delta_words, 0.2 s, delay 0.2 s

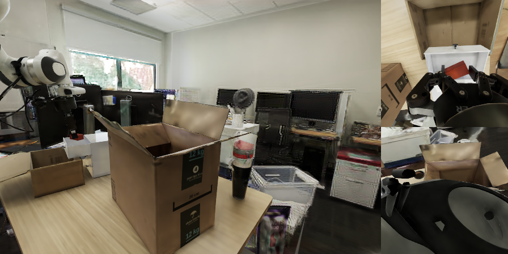R -499 221 780, 15 99 5, -56 4 82, 61. Camera 406, 1 21 98, 100 -4 0

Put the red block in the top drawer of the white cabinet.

R right 3 down 51 away 4 ccw 2 tipleft 1 close 14
